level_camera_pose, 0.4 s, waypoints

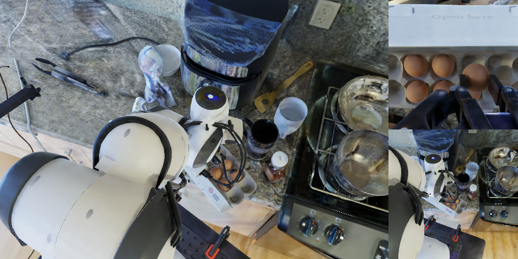R 37 978 384, 1 100 0, -62 1 79, 33. Camera 1040, 0 90 43, 100 0 0
R509745346501600500438501579033

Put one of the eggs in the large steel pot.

R524714344501600500438501579032
